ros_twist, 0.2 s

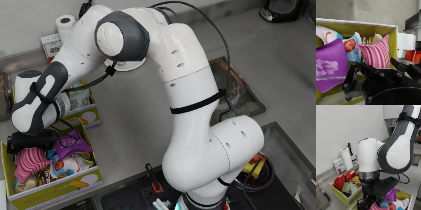R 399 460 137, -23 31 -92, 8 95 30, 88. Camera -301 267 1103, 59 -25 -76, -40 -92 -1

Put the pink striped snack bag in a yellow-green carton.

twist: {linear: {x: 0.004, y: -0.005, z: 0.012}, angular: {x: 0.00, y: 0.00, z: 0.00}}
gripper: {position: 0.088}
